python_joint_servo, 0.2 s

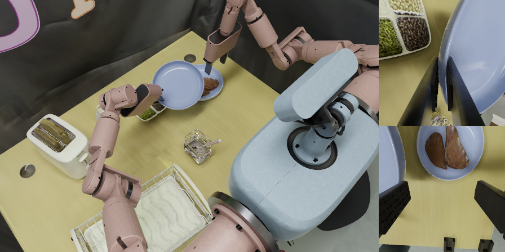R joints -42 76 81 -90 24 128 12, 513 -322 217, 13 4 -99, 2 -100 -4, 82. L joints -144 -104 151 -41 -68 49 -24, 584 -78 143, 12 -69 -72, -25 -72 65, 8. Camera -32 347 1131, 38 -37 -85, -69 -72 0
right.servo_j([-0.724, 1.331, 1.414, -1.575, 0.419, 2.238, 0.213])
right.gripper.move(0.082)
left.servo_j([-2.510, -1.821, 2.632, -0.719, -1.189, 0.856, -0.424])
left.gripper.move(0.008)

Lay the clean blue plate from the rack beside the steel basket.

right.servo_j([-0.593, 1.448, 1.328, -1.448, 0.363, 2.155, 0.239])
left.gripper.move(0.000)
